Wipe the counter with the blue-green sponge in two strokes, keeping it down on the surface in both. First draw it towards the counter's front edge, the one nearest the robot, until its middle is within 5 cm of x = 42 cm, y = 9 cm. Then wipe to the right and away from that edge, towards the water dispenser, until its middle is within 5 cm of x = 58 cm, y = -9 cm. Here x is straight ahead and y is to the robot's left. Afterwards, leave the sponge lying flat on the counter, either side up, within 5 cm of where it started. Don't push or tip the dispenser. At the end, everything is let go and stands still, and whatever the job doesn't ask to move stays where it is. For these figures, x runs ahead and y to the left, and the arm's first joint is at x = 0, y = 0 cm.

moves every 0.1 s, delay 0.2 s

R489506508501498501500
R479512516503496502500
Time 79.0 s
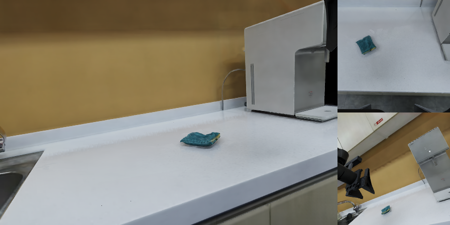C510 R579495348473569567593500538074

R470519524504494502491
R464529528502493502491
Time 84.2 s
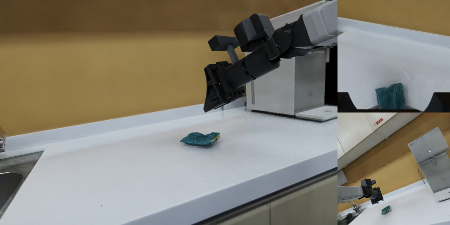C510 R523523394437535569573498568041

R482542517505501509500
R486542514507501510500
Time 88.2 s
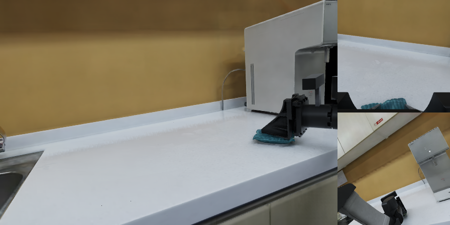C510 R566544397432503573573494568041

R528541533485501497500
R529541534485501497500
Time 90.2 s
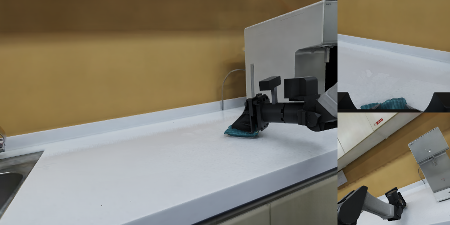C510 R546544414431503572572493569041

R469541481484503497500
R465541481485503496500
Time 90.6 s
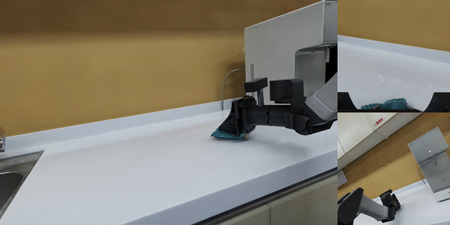C510 R535544409431503572572494570041

R469541488485504496500
R466541490486504496500
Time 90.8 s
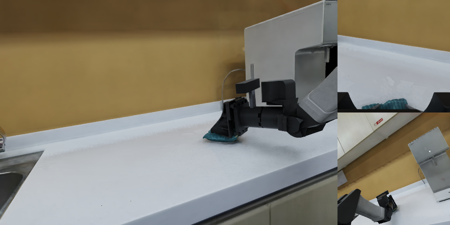C510 R528544406429503571571494571041

R475541492486504495500
R478542493486504495500
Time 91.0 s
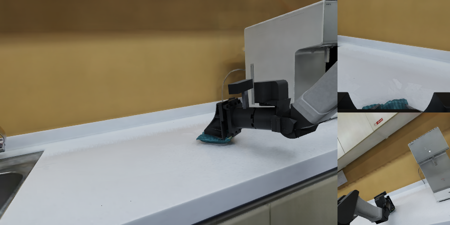C510 R522544405429503571571495571041

R482542495486505494500
R490520498487506495500
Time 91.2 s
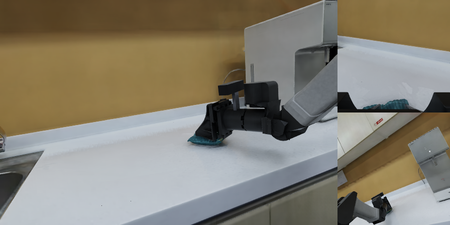C510 R516544403429504570570495572041

R497498498487505494500
R503474499488504495500
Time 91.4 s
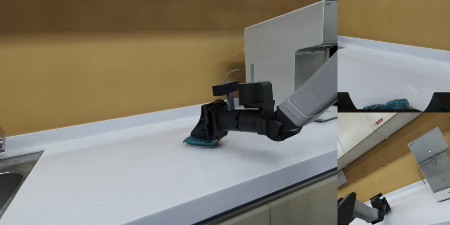C510 R513544402429505571570496571041

R507450501490504496500
R511428497488504492500
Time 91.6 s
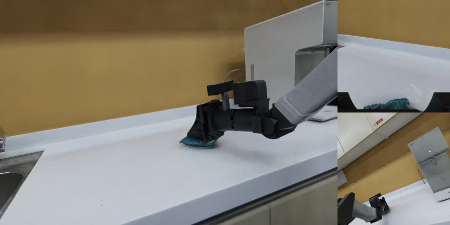C510 R512545402430511570570497571041

R514413494485504488500
R528422479481505484533
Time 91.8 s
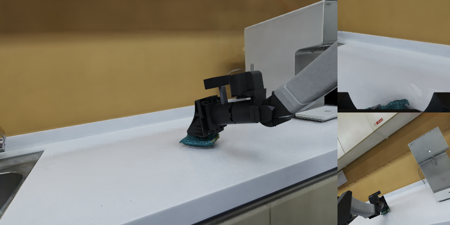C510 R512537402430515570570498571041

R543443462477505480533
R542487463478504480521
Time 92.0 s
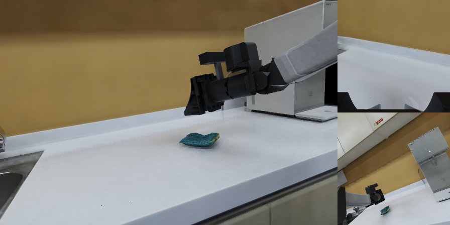C510 R512517403430518570570499571053

R533517475481504483500
R523536487484504486500
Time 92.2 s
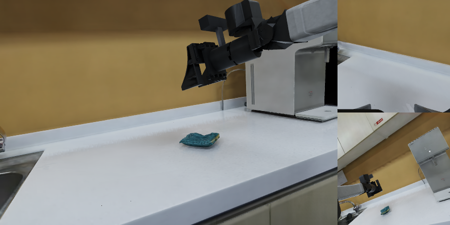C510 R516504397431525568570499571075

R518536493487504488500
R515526498491504492500
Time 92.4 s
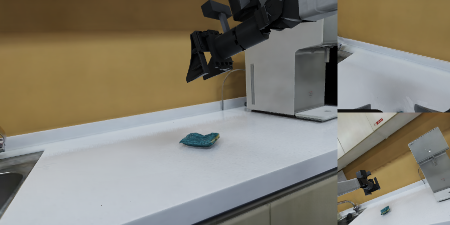C510 R518507394433532567570500571074

R513519501494504494500
R510514501496504495500
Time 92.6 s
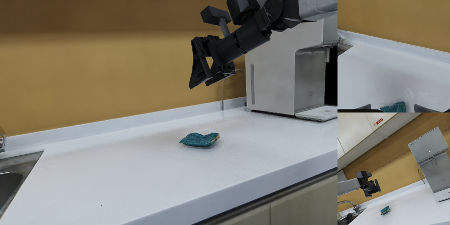C510 R519509393434537565571501571074

R508510502498503497500
R505506503499502498500
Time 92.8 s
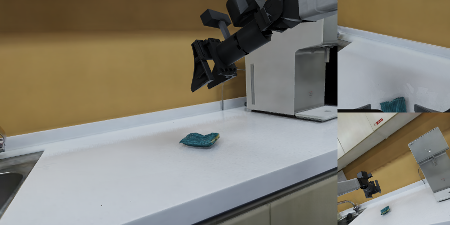C510 R520511392436540565571501570074

R503504503
R501503502
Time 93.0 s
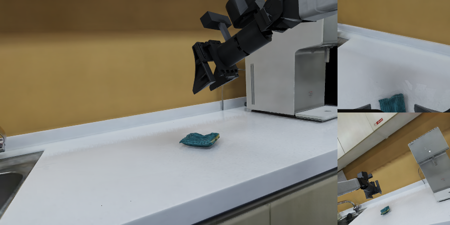C510 R521512393437541566572500569074

R499502501
R498502501
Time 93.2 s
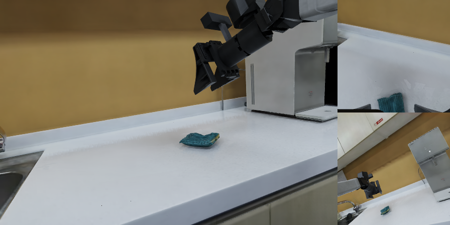C510 R522512393438542566573500568074

R498502501
R498501500
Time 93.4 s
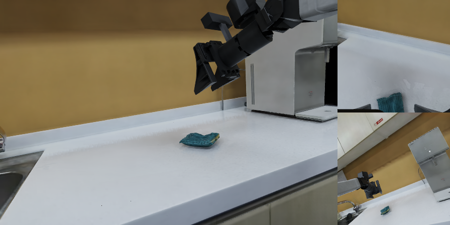C510 R522512393438542566573500568074

R498501500
hold
hold
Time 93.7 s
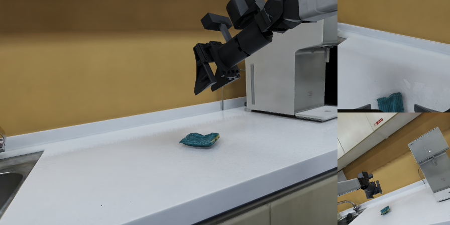C510 R522513393438542566573500568074

hold
hold
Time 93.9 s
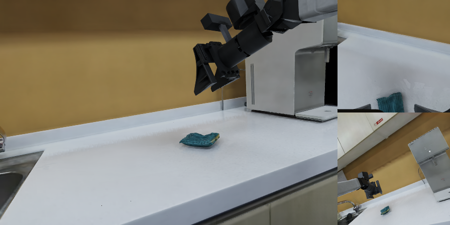C510 R522513393438542566573500568074

hold
hold
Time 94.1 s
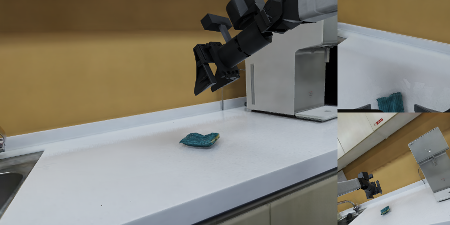C510 R522513393438542566573500568074

hold
hold
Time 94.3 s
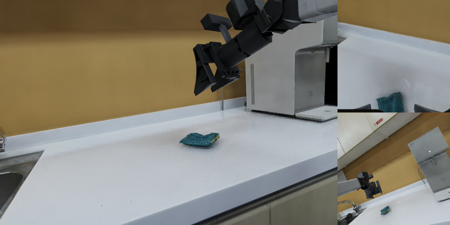C510 R522513393438542566573500568074

hold
hold
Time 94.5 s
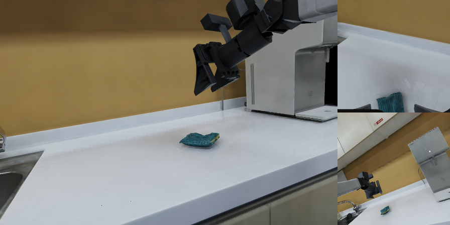C510 R522513393438542566573500568074

hold
hold
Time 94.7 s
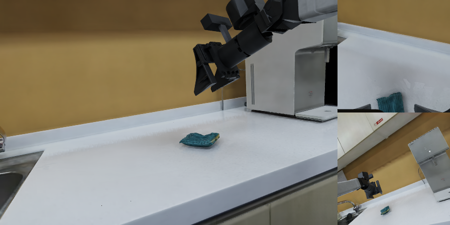C510 R522513393438542566573500568074

hold
hold
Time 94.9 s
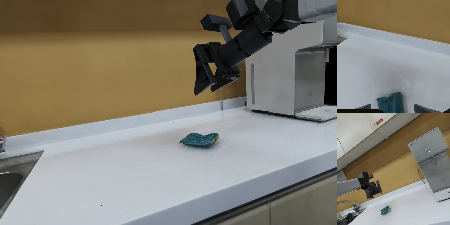C510 R522513393438542566573500568074

done
